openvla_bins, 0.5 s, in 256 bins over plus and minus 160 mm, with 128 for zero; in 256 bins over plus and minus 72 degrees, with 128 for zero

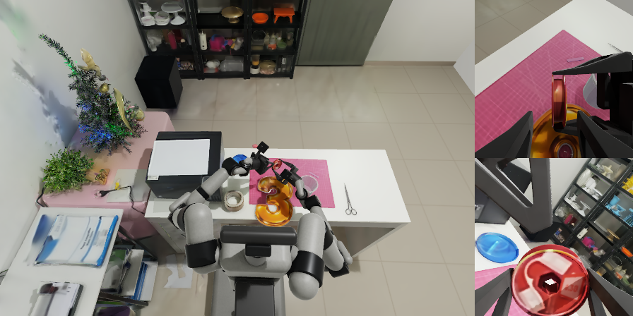R 201 36 1250, -66 -60 45, 60 -78 -16, 58. L 159 22 1217, 78 -4 62, 54 54 -65, 36. Camera 1232, -2 -56 -83

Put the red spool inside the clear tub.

128 128 128 128 128 128 49 143 127 139 128 128 128 103
